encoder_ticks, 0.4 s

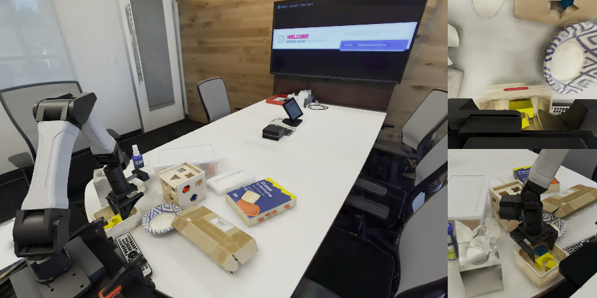R joints 42 134 69 -27 9 46, 233 218 48, 7 -14 -99, -6 -99 14, 74. Camera -10 -493 640, 70 56 -45, 62 -79 -2
2529,3569,2830,1736,2147,2569,74

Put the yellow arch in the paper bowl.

2539,3616,2842,1754,2151,2573,74
